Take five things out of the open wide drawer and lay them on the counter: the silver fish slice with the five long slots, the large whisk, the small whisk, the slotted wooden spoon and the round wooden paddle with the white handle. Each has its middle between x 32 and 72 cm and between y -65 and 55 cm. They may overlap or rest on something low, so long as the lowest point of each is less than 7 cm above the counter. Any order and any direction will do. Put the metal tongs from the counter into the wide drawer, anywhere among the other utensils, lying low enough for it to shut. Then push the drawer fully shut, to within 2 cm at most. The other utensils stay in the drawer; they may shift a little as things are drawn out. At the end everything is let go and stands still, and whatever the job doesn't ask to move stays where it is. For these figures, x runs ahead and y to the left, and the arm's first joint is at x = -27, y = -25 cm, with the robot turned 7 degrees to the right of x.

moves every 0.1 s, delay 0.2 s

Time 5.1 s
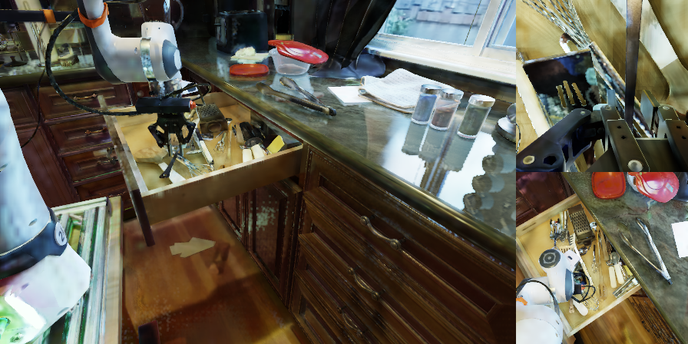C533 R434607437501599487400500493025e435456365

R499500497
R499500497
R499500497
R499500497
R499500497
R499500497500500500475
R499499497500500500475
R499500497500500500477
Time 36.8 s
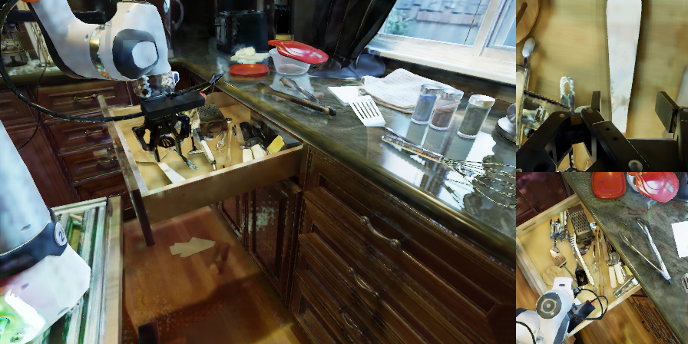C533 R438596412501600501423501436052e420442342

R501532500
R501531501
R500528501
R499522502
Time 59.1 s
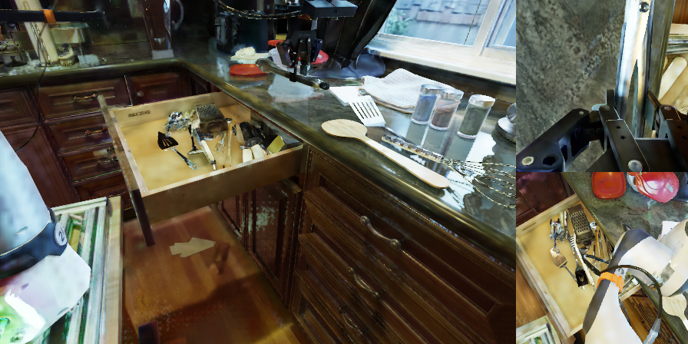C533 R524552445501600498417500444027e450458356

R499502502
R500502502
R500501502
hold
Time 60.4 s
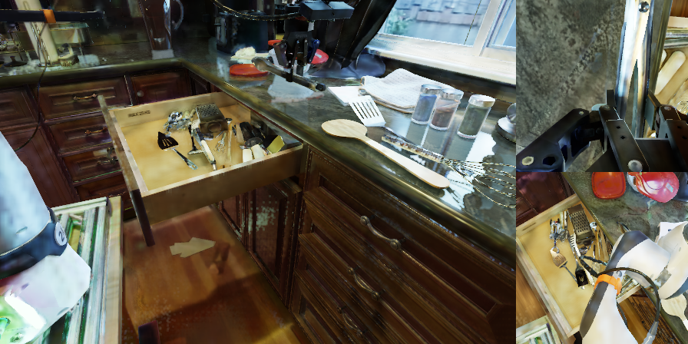C533 R519554445499600501418500443027e447455354

R423500466499500498490
R415501462
R408504458499501498490
R405507456500501497490
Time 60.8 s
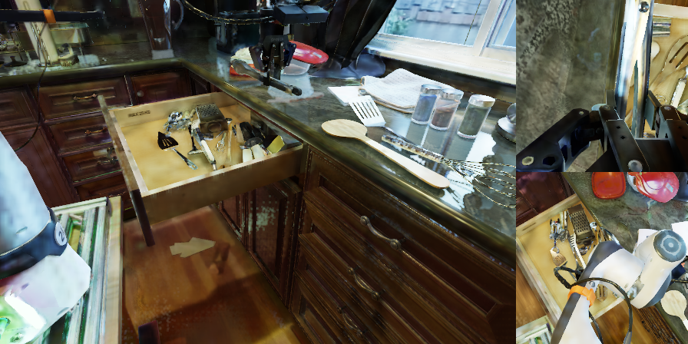C533 R500555440498600500420499440027e436448347

R405510455500500497490
R406512455500500497490
R409517457500501497490
R412521459501501497490
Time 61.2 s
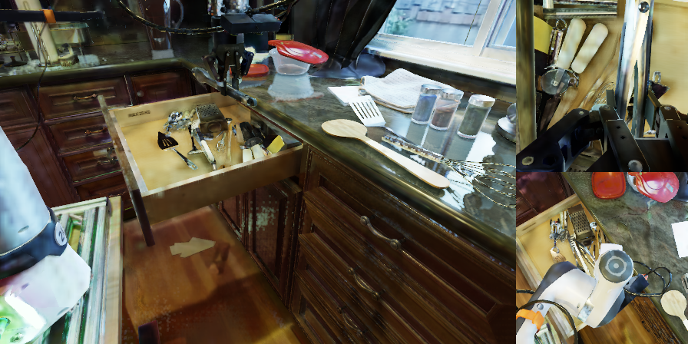C533 R471560429497600499422498438027e420441337

R423537464501501496490
R433550468501501496490
R454564477501502497490
R470573485
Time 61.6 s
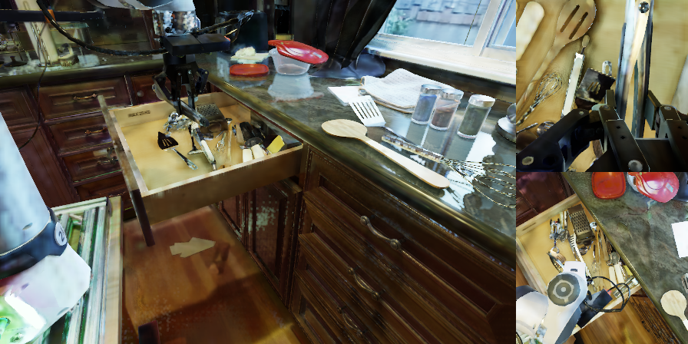C533 R446571419499600499423499436027e409440331

R484573495
R492573502
R495565507
R496558510
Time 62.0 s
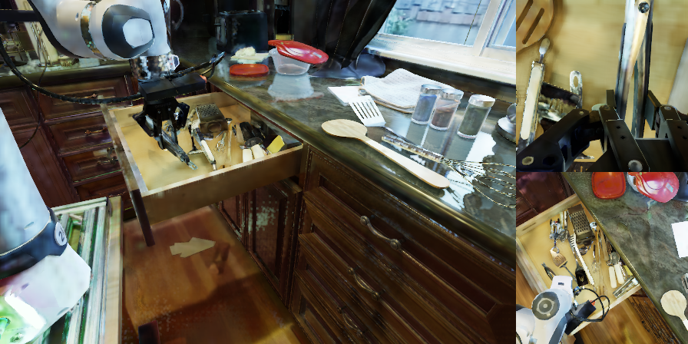C533 R439591412503600500422502437027e414441337

R497545510
R499535512
R500523513
R499514513
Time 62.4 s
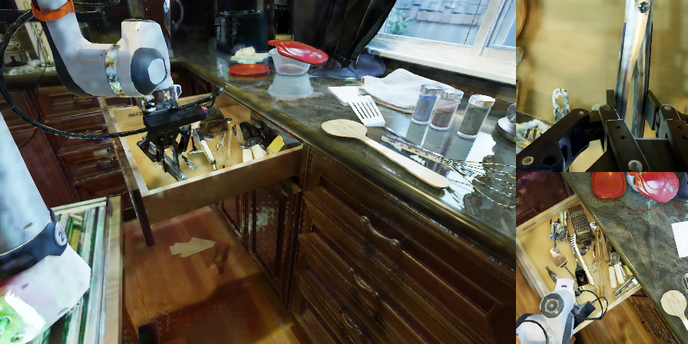C533 R438605411500600500422500438027e427446349

R499508512
R500504510
R500503509
R501502508
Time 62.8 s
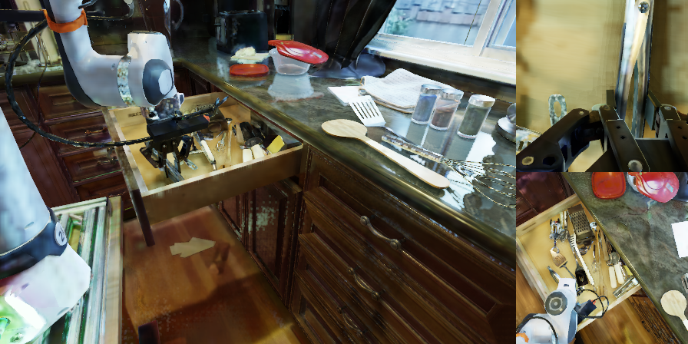C533 R438608412499600500422499438027e431448353

R501502508
R500502507
R500502504
R500502502
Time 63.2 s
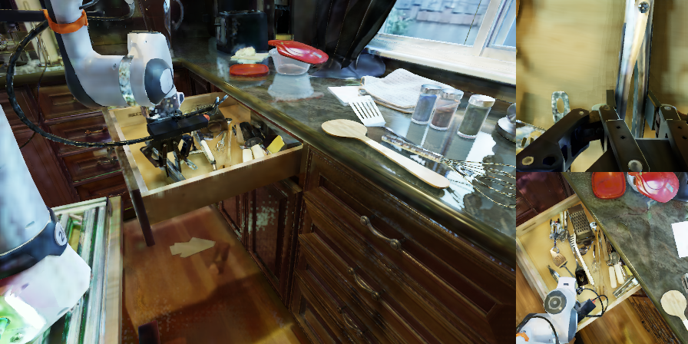C533 R438608414500600501422501438027e431448353

hold
hold
hold
hold
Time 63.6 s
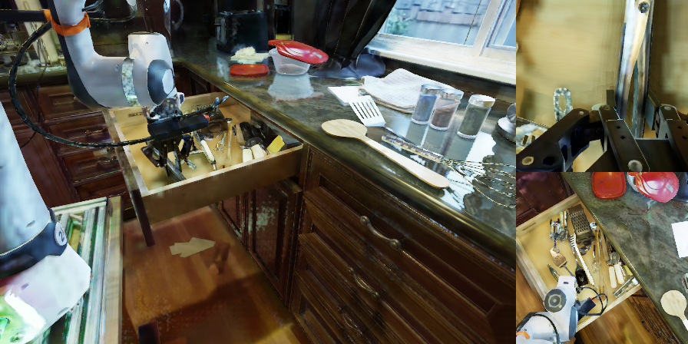C533 R438609415500600500421500438027e432449354

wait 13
R500499499500500500540
R500498499500500500540
R500498499500500500540
R500498499500500500536
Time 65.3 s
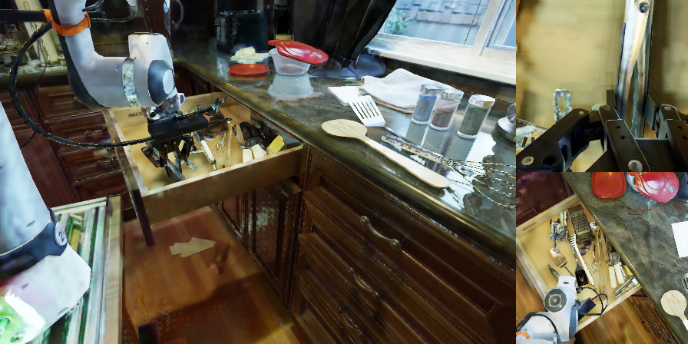C533 R438609415500600500421500438041e432449354

R500498499500500500527
R500499499500500500518
R500499498500500500509
R500500498
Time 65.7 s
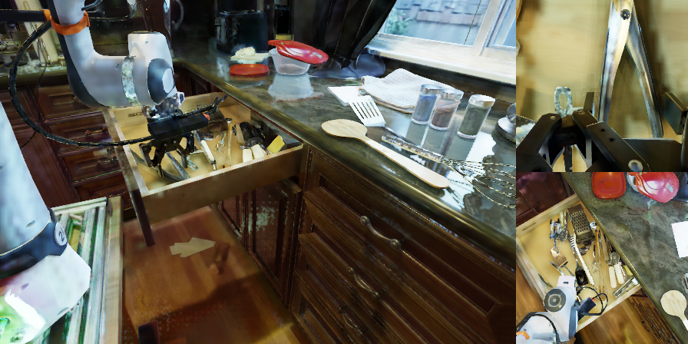C533 R438608415501600500422501438072e431449354

R499494498500502501500
R500488498500503501500
R500474499500507500500
R502462499500509500500
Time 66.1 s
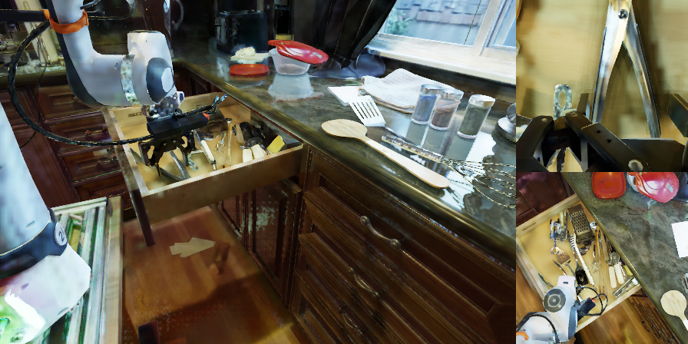C533 R437608415500600500420500440073e430447352

R508448502500512499500
R514437505501514499500
R535446517501517498500
R552457530501519498500
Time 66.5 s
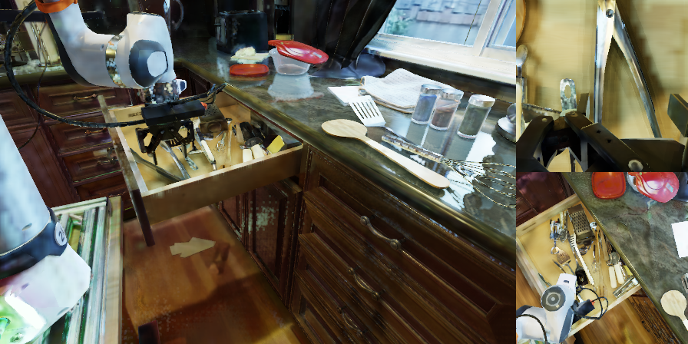C533 R438596415499600499413498451073e423444345

R565476541501521500500
R571492548501523502500
R570506548500522502500
R566516548499521503500
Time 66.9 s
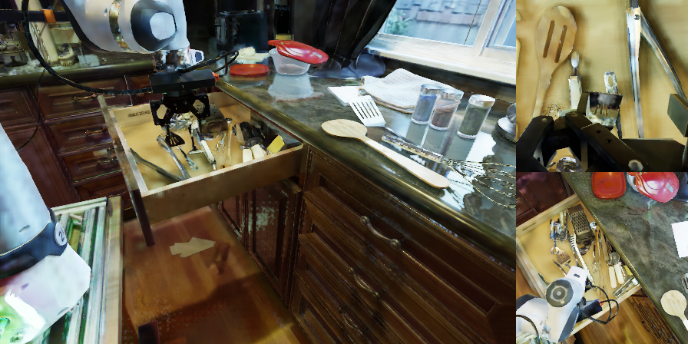C533 R454582423503600501405503469073e420442340

R550529541499518504500
R537539534499515503500
R523540524499512503500
R513538517499509502500
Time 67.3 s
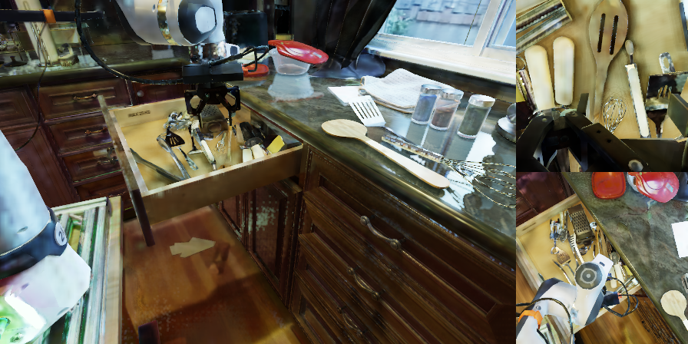C533 R470584433502600501401502488073e431446347

R507529514500506501500
R505521513501504500500
R505515512
R506512511
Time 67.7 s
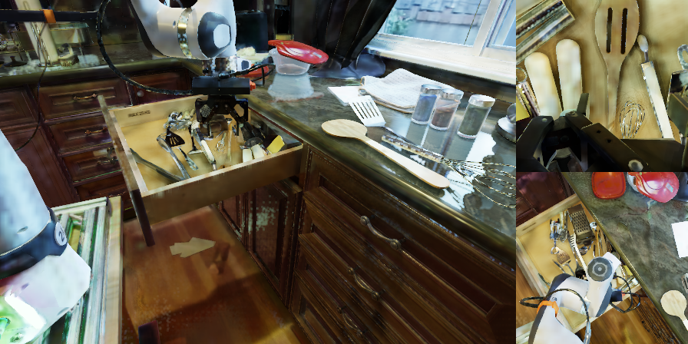C533 R472591434499600498400499495073e438450352

R506511511
R506511510
R504511509
R503509506
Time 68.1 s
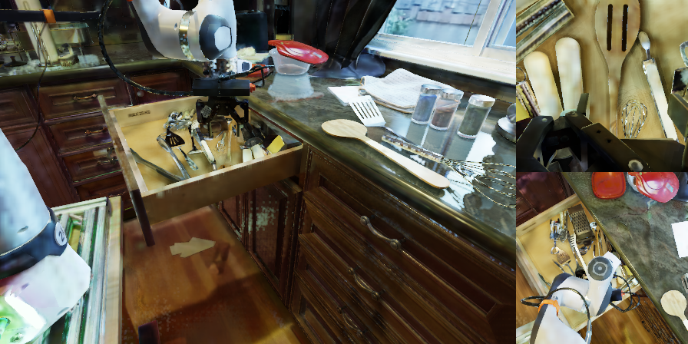C533 R473592436500600499400500496073e439451353

R502505504
R501501502
hold
R500497499
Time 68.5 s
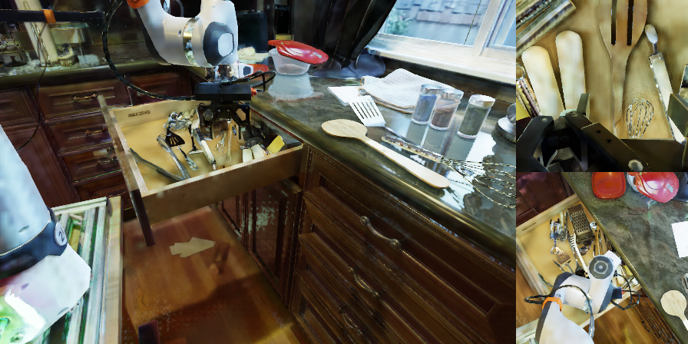C533 R473595437500600500400500496073e441453355

R499497498
R499498498
R499498497
R499498497
R499498497
R499498497
R499498497
R499498497
R499498497
R499498497
R499499498
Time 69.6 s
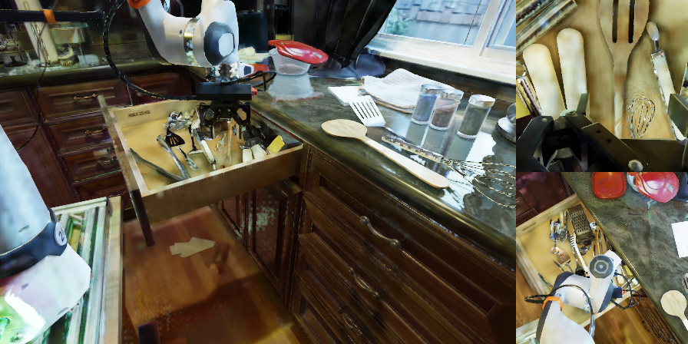C533 R474595438500600500400500496073e441453355

hold
hold
hold
hold
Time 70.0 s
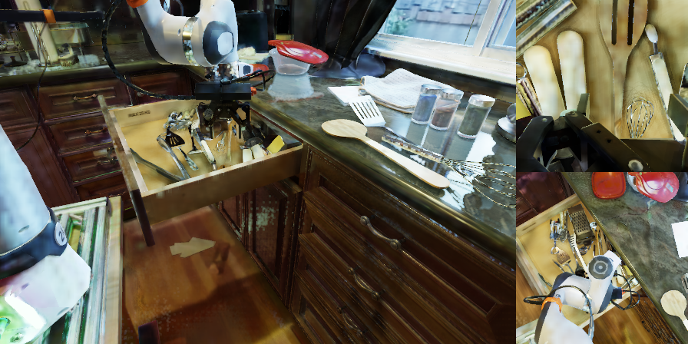C533 R473594437500600500400500496073e440452355

R500505500500500500460
R501510500500500500460
R501519501500500500463
R502526502500500500473
R502533504501500500483
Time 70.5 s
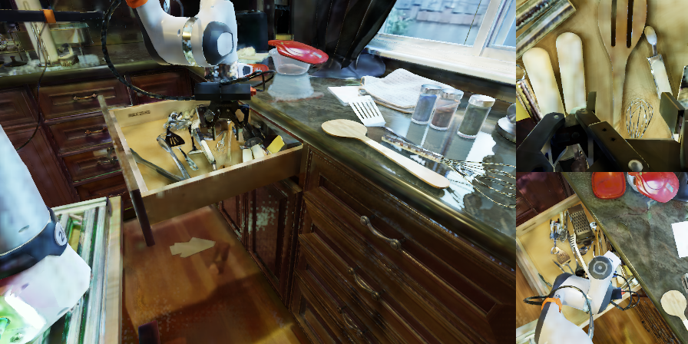C533 R473595436500600499400500496050e441453355

R502538505501500500492
R502537506
R502535507
R502528508
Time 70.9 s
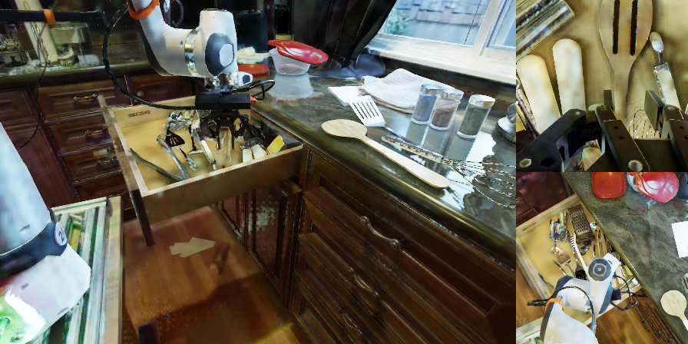C533 R473603435501600499400501496032e443455358

R503523509
R504517510
R505514510
R505511509
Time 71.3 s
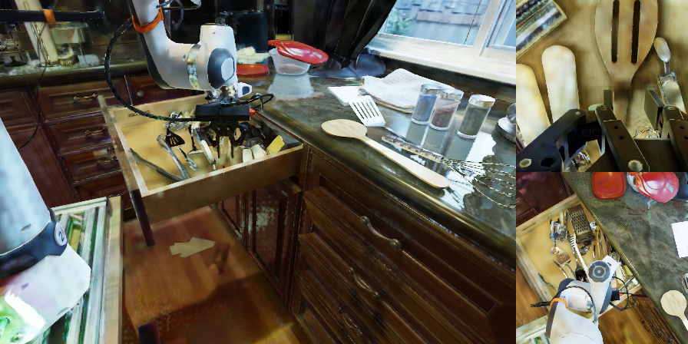C533 R473608435501600499400501496032e446458361

R505510509
R504509509
R504509509
R504509509
R503509507
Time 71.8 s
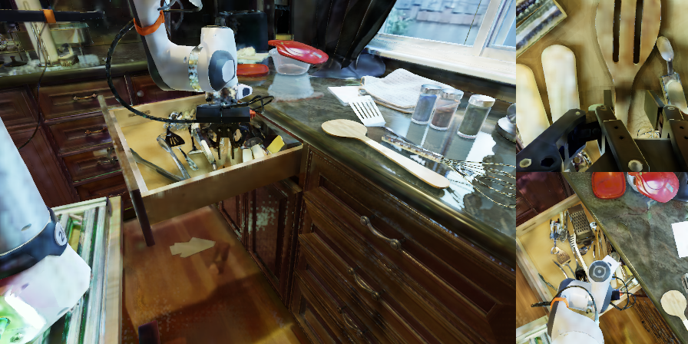C533 R473609435501600499400501496032e446459361

R502507505
R502504503
hold
hold
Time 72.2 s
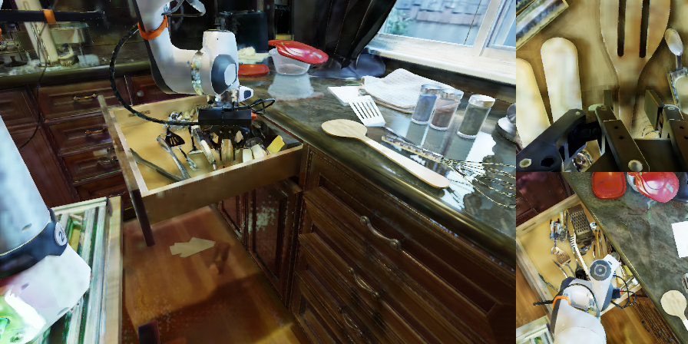C533 R474611437500600500400500496032e447461363

R500497499
R499498498
R499498498
R499498498
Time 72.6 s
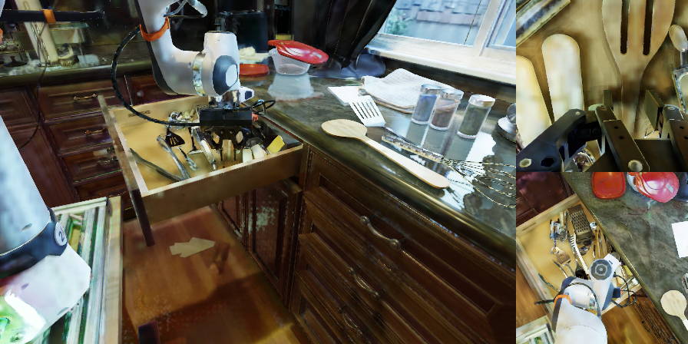C533 R474611438501600500400501496032e448461363

R499498498
R499498498
R499498498
R499498498
R499498498
R499498498
R499498498
R499498498
R499498498
R499499498
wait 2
R500500500500500501468
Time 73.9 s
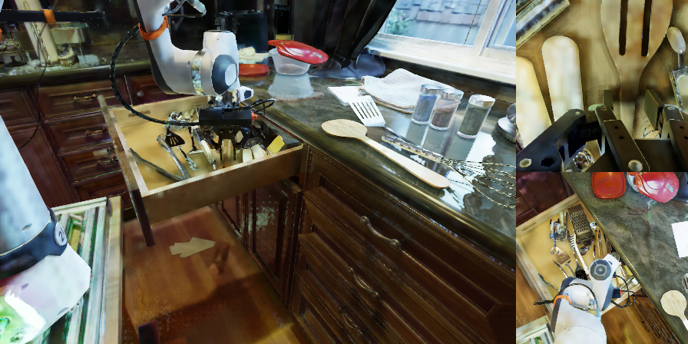C533 R474611437501600500400501496032e447461363

R500500501500500501468
R500500501500500501471
R500500501500500501481
R500500501500500501481
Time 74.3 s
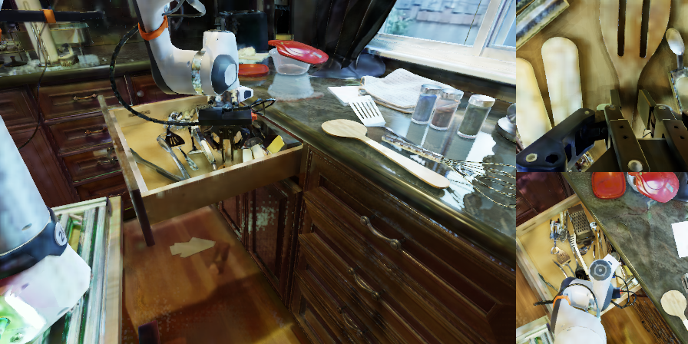C533 R474611437501600500400501496019e447460363

R500500501500500501481
R500496500
R501492499
R501483496500499500490
R501475493500498501490
R500462488499496501490
R500451483499495501490
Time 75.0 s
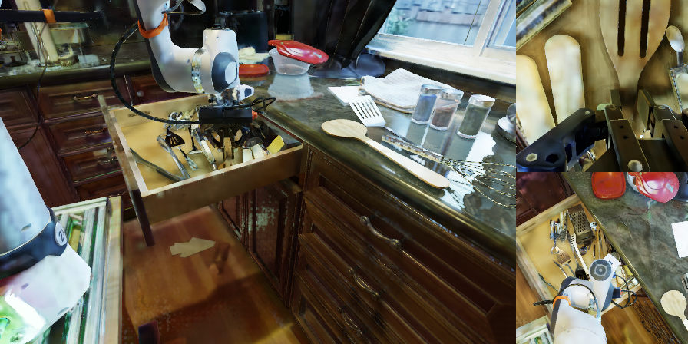C533 R474608437501600501400501496019e446458361

R500438482499493500490
R499430481499492500490
R497426483500491500490
R496425484500490500490
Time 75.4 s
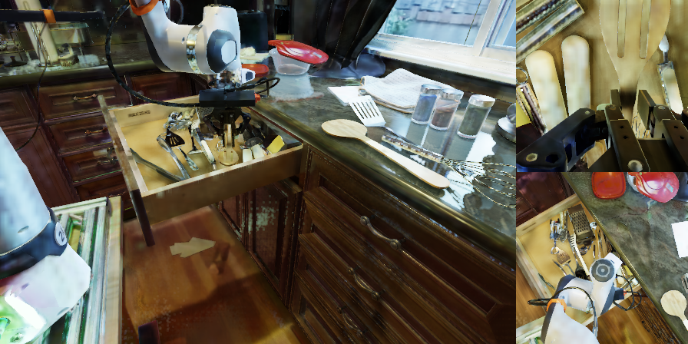C533 R475590435500600500400500490019e438450352

R496432485500491500490
R497440487500491500490
R497454489500493501490
R498466492500494501490
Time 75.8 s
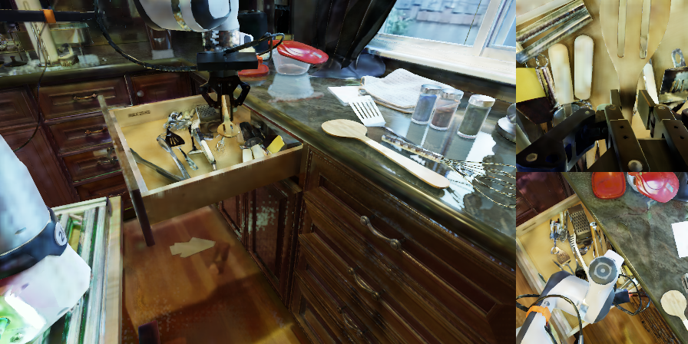C533 R475570432501600500402501482019e427444343

R498479494500496501490
R499487497500497502490
R499494499501498502490
R499497500
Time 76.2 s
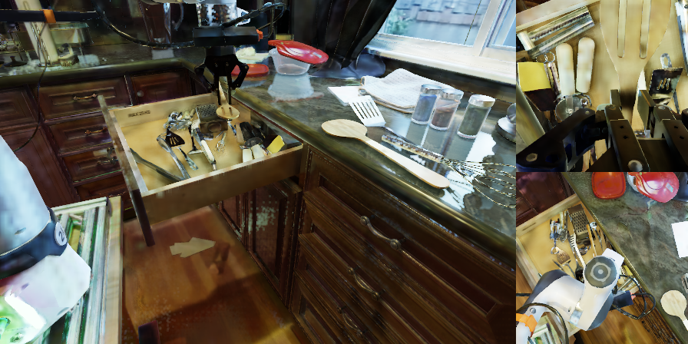C533 R475563430502600499402502479019e422442339

R500498500
R500498500
R500498500
R500498500
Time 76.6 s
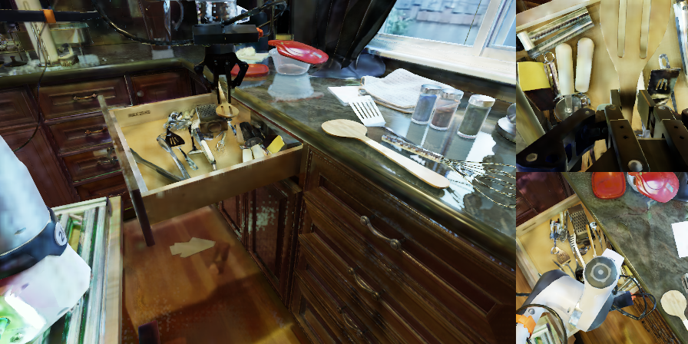C533 R475563430502600499402501479019e421442339

R500498500
R500498500
hold
hold
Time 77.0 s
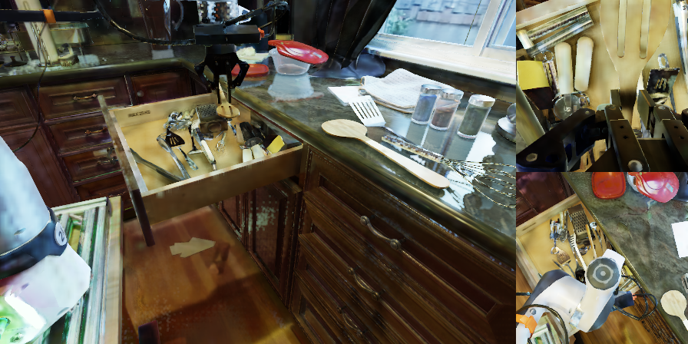C533 R475563430500600500402500478019e421441339

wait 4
R505498503500499500490
R511496506
R522494512500497500490
R532492518499497500490
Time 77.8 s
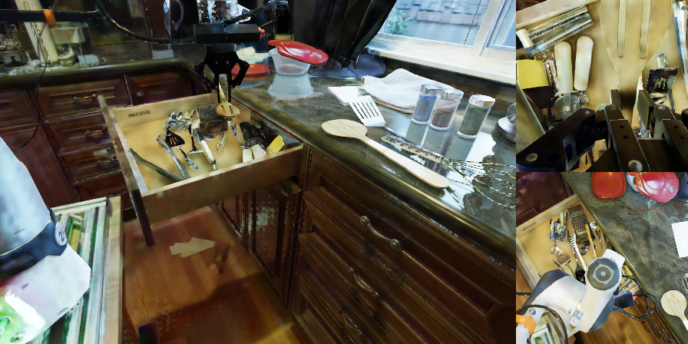C533 R475562430500600500403500477019e421442339

R546493526499495500490
R558496532499494500490
R571501539499493500490
R580505543498492501490
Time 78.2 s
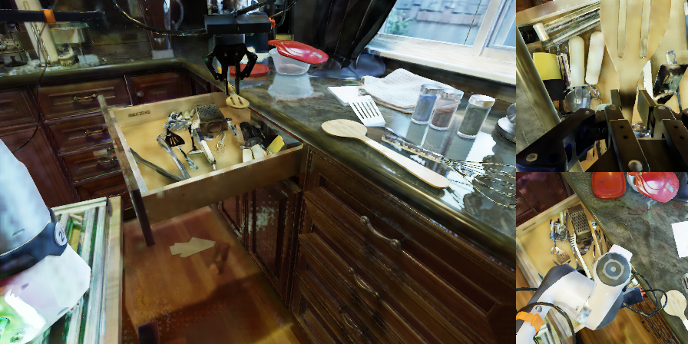C533 R484557434501600502403501474019e426443341

R586509547498492501490
R590512551498492501490
R589514551498492501490
R587516550498492500490
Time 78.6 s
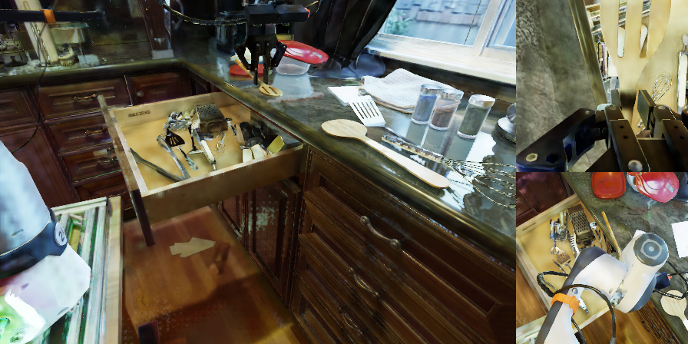C533 R505554444500600502406501466019e440450349

R577526545497493500490
R567535541497494499490
R549545533497496499490
R535551526497498498490
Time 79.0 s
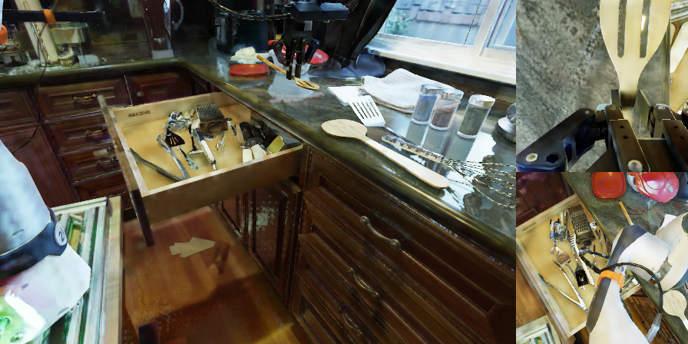C533 R526555455498600503408500460019e456464358

R523546518497499497490
R516539512496499497490
R512528509497499496490
R511521507497499496490
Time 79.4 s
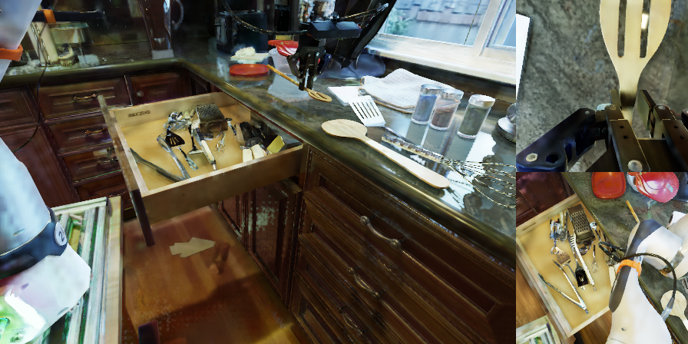C533 R532566460496600503409498458019e463474364

R510517505497499495490
R509515505497499495490
R508515504497500495490
R508516504497500496490
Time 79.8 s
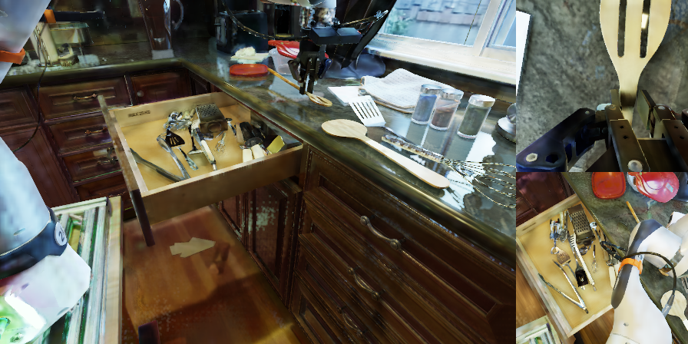C533 R533567460496600503409498458019e464476365

R508516503497500496490
R507515504497500496490
R505511505499500497490
R504506504
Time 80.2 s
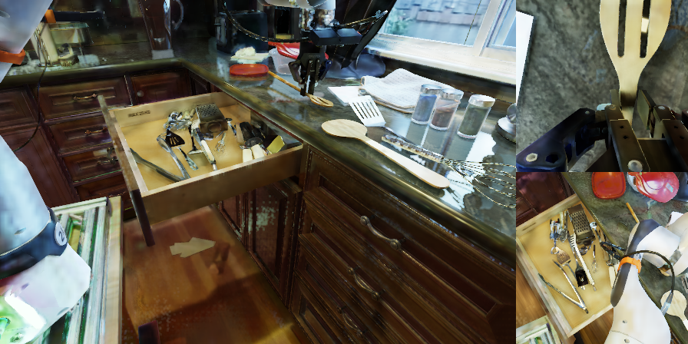C533 R534569460499600500410499457019e464478366

R503501502
R502498500
R501497499
R499498499
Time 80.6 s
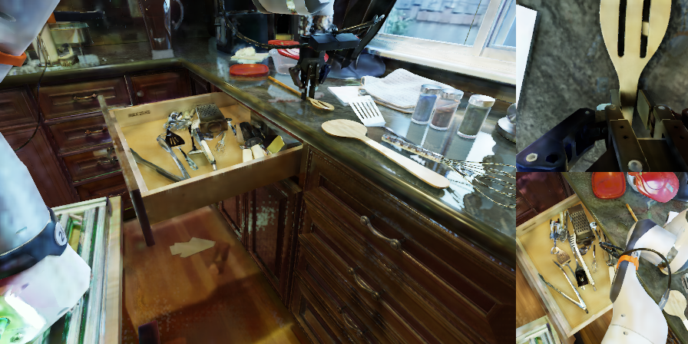C533 R535571462501600500410501457019e464479368

R498499499
R498499498
R498499498
R498499498
R498499498
R498499498
R498499498
R498499498
R498500498
R498499498
R498499499
R499499499
